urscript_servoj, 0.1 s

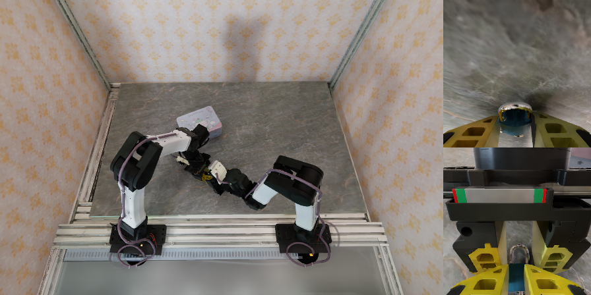R joints 59 109 27 58 3 2, 223 48 41, 52 75 -42, 82 -57 -1, 10. L joints -30 112 67 -46 25 -89, 237 64 13, -25 -33 -91, 83 -56 -2, 23. Camera -162 6 963, 49 -1 -87, -1 -100 1
servoj([1.0279, 1.9000, 0.4643, 1.0095, 0.0574, 0.0380]) # right
rq_move(228) # right
servoj([-0.5275, 1.9632, 1.1648, -0.7942, 0.4287, -1.5598]) # left
rq_move(191) # left

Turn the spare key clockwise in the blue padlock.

servoj([1.0273, 1.8781, 0.4497, 0.9839, 0.0586, 0.0373]) # right
rq_move(190) # right
servoj([-0.5272, 1.9632, 1.1648, -0.7943, 0.4287, -1.5571]) # left
rq_move(255) # left
